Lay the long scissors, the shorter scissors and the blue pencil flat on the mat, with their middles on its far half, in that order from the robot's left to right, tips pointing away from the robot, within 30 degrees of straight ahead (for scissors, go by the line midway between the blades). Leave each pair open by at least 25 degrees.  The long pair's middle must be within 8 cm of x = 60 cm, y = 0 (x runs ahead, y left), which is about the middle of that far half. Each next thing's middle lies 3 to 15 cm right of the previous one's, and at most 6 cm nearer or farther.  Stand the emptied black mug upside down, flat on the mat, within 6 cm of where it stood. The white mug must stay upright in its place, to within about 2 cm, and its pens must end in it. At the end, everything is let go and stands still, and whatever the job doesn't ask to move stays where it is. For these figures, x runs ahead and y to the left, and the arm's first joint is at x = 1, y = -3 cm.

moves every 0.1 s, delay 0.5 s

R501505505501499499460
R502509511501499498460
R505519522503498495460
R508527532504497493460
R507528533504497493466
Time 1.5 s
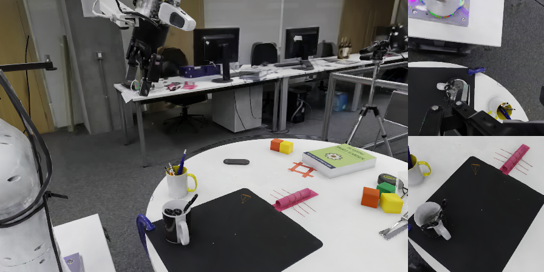C522 R460536421463593508450473582087e385479354

R507530535505496493476
R507530537506496492485
R508531539506496492494
R506523529505497494500
R506524529505497494500
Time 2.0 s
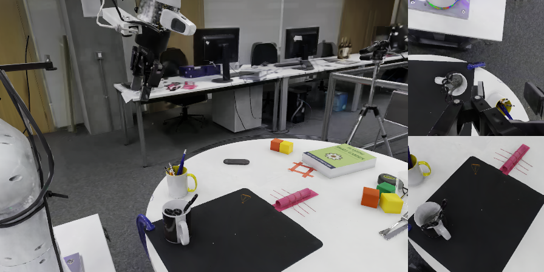C522 R462542428467594508447475581046e386478354

R508525532505496493500
R508529537506496492500
R505523529505497494500
R506524530504496494500
R508525532505496493500
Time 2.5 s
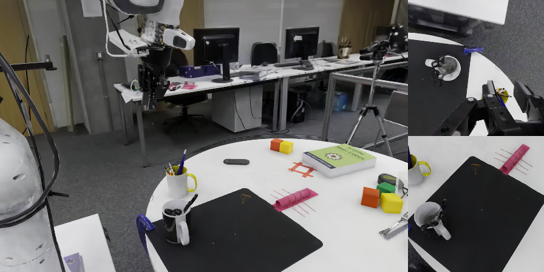C522 R464552439475596511442476578031e388477357

R509529537505496492500
R506523529504497494500
R506525530504496494500
R508525532505496493500
R509529537505496492500
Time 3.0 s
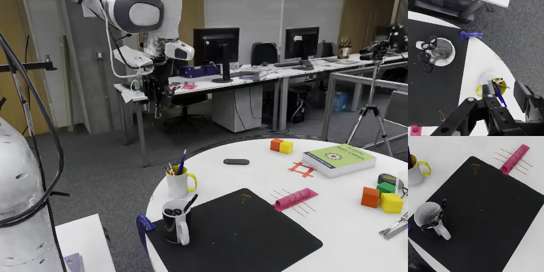C522 R467562451484598514436479574031e392476360

R506523529504497494500
R506525530504496494500
R508526531504496493500
R509529536504496491500
R507523527503496493500
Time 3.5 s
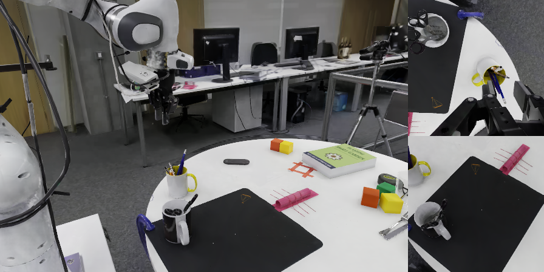C522 R469571462491598517432482571031e396475365

R508525527502496493500
R511526529503497492500
R512530534503496490500
R509524528502498493500
R508526529502498493500
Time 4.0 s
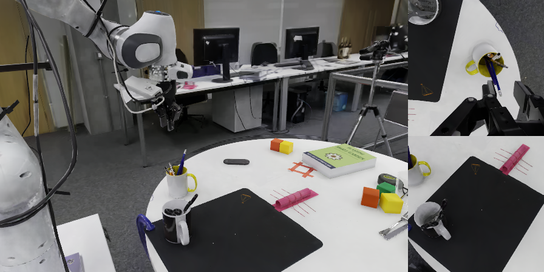C522 R471580473498598521427484567031e402474372

R510526532503498492500
R512528537503497491500
R509522531503498493500
R509522530502498495500
R510519528503498495500
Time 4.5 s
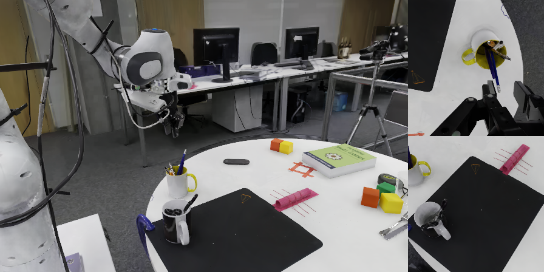C522 R473591482506597523423490563031e411475381

R510517527503498495500
R508515525503499495500
R506513522502499496500
R506510519502500497500
R507507516502500497500
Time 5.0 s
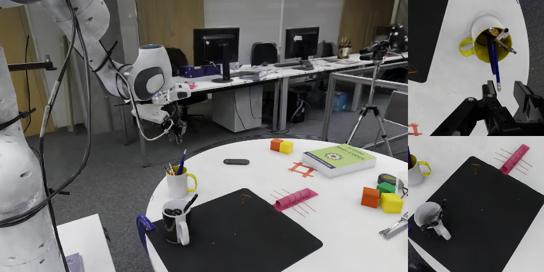C522 R476600491513596525420496559031e419478388

R507506514502500497500
R507505513502500497500
R506506513502500497500
R506505512502500498500
R506503510
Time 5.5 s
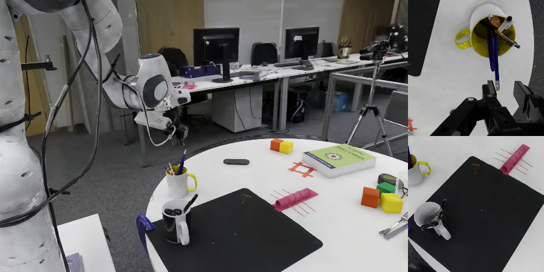C522 R476605496517595526419498558031e424480393

R506501509
R505499507
R505498507
R504498506
R504498506
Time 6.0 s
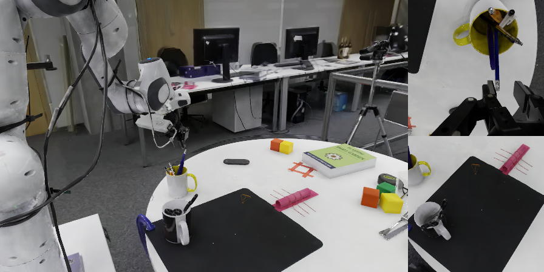C522 R477607498518595527418499558031e426481395

R503499505
R502499503
R501500502
hold
hold
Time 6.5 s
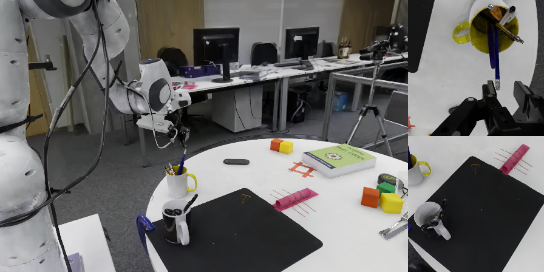C522 R478607499519594527418499558031e427482396

hold
hold
R502506502
R503512505
R504517508
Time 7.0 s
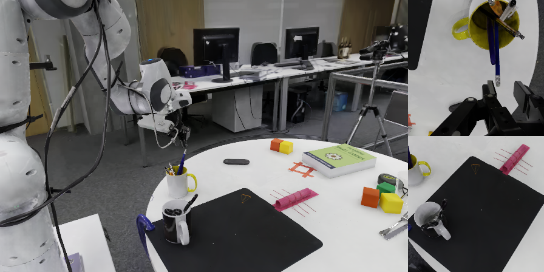C522 R478607500519594528418499558031e428482397

R505520509
R504516508
R504515507
R503512506
R503511506
R503510505
R502507504
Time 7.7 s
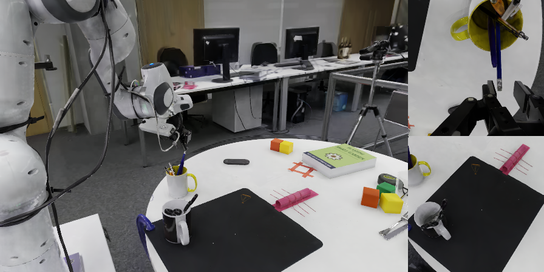C522 R479612501519594528418499558031e430484400

R502507504
R502507504
R502508504
R502506503
R502504502
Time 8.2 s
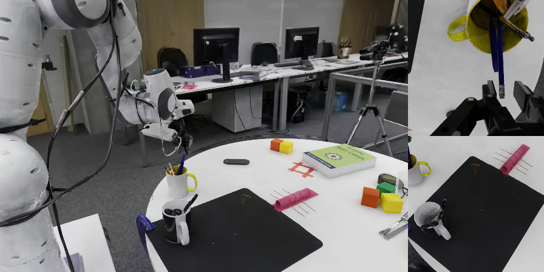C522 R480616503519594528418499558031e433486403

R501501501
hold
hold
hold
hold
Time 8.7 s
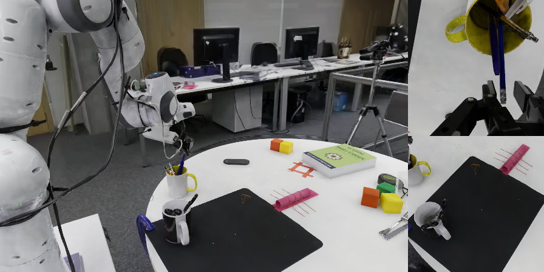C522 R481619504519594528418499558031e434488405

hold
R500500500500500500470
R500499500500500500470
R500499500500500500474
R500499500500500500484
R500500500500500500493
R500500500500500500494
R501497501500500500494
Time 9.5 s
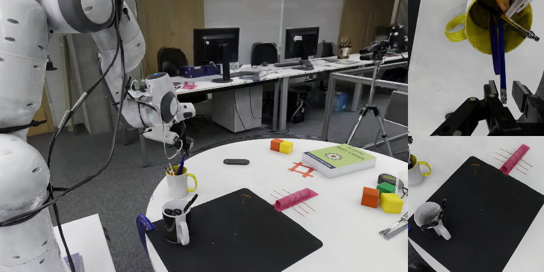C522 R481619504519594528418499558017e434488405

R502493502500500500494
R504485506
R506477509
R508469511
R509463511
R510458511
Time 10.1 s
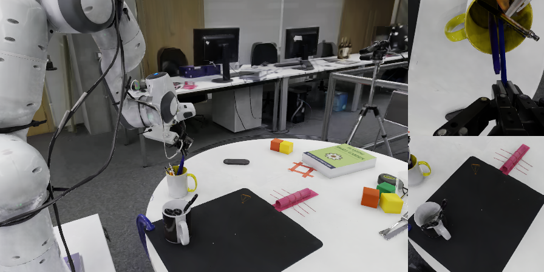C522 R481619504519594528418499558007e434488405

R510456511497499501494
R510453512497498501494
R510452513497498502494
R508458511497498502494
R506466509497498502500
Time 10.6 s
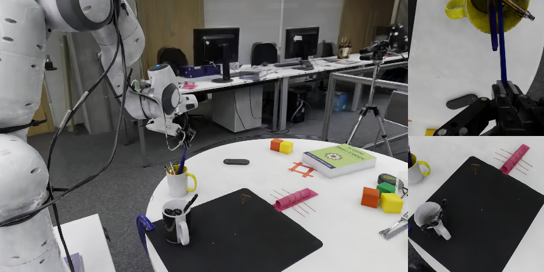C522 R485607511521593530419499559007e433487403

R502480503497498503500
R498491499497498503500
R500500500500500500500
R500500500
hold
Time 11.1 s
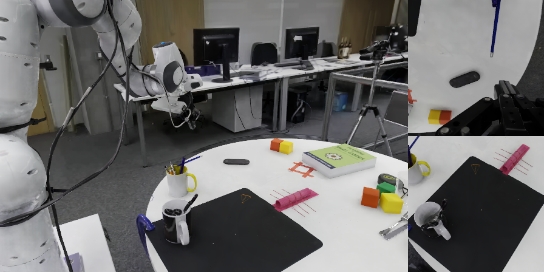C522 R490592517522593530419500559000e432485401

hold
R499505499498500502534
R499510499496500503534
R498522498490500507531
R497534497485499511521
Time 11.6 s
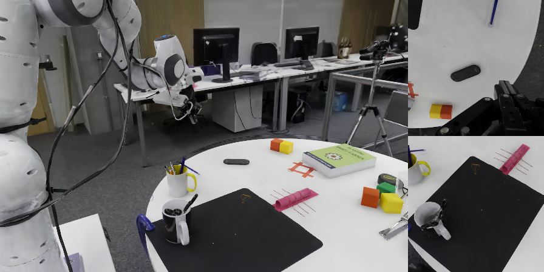C522 R491590518522593530419500559000e431485401

R495543499481499514513
R494548502479498517500
R492551504478498519500
R492552505478498520500
R492550506479498520500
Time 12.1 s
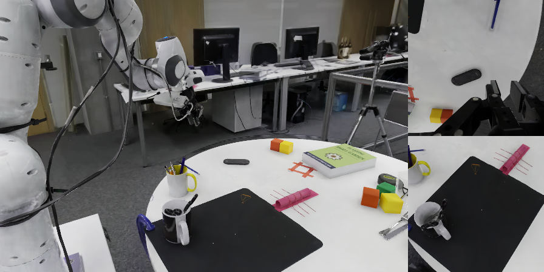C522 R491594516520595524420501560031e434487404

R492545506481498519500
R492537507485498517500
R493529506488498515500
R493522505490498513500
R493517504491498512500
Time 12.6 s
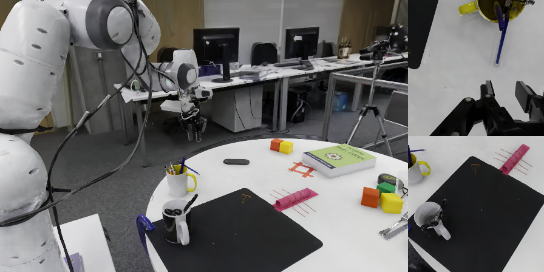C522 R490612513503600497420504560035e443499415

R492513504493498511500
R492510504494498510500
R492508503495498509500
R492507502495498508500
R491506501496498508500
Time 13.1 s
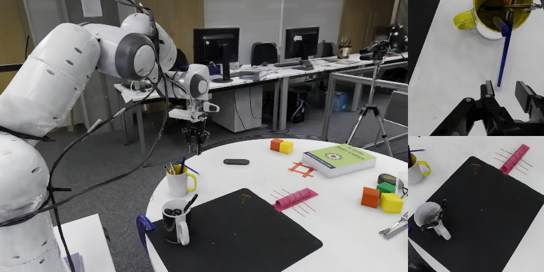C522 R490624513490598480420503560035e449514425

R491507501496498509500
R491504501497498508500
R492502501498498507500
R492499501499498506500
R492497501499498506500
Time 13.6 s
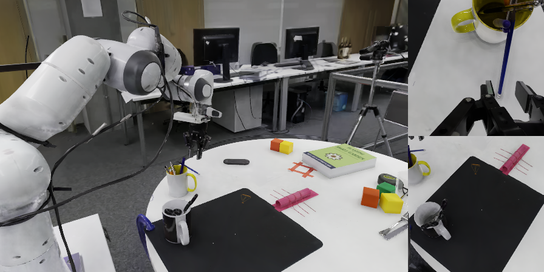C522 R490629514485595474419503559035e451523429

R492496500499498506500
R492496500499498506500
R494497500499499504500
R496499500
R498500500
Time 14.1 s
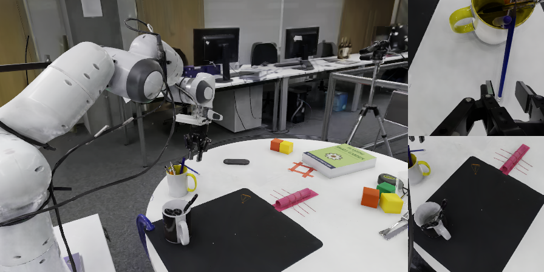C522 R490631514483595472419503559035e452527431

hold
hold
hold
hold
hold
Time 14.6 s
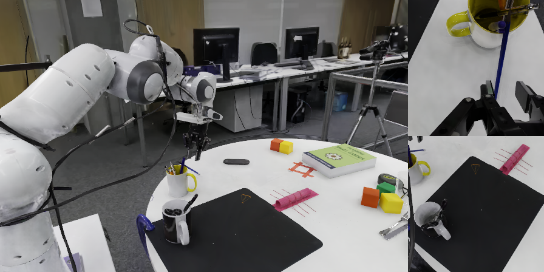C522 R488629514479593471418500558035e451528431

R498508496501500500500
R496515494
R495519493
R496521494
R497520495
R497517495
R497514496
R498510497
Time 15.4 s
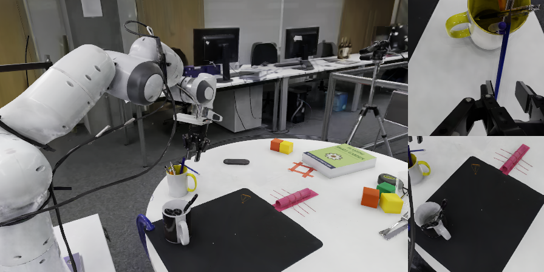C522 R487632513479593470418500558035e451529432

R498510497
R498510497
R498511497
R498509497
R499507498
